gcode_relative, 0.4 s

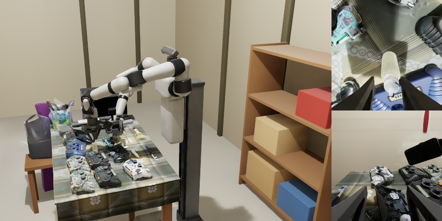R 369 27 118, 1 98 18, 100 -1 -1, 51. L 494 17 74, -1 0 -100, 53 84 -1, 34. Base. Camera 687 1664 830, -33 -88 -34, -94 35 0

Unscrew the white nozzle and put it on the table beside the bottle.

T1 G91 G1 X0.0 Y0.0 Z0.0 A0.0 B0.0 C0.0 S52.2
T2 G91 G1 X1.8 Y-0.8 Z-0.6 A0.1 B-0.2 C0.2 S4.6
